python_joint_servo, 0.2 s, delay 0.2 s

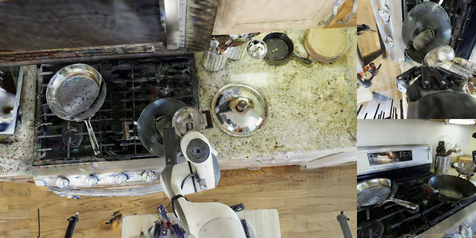R joints 11 -22 -8 -163 -8 159 98, 428 33 197, 31 2 -95, 95 4 31, 3. Camera 190 93 1421, 25 -2 -97, -5 -100 0
arm.servo_j([0.191, -0.385, -0.137, -2.849, -0.134, 2.779, 1.706])
arm.gripper.move(0.003)

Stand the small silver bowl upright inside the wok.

arm.servo_j([0.327, -0.151, -0.097, -2.807, -0.075, 2.986, 1.637])
arm.gripper.move(0.000)
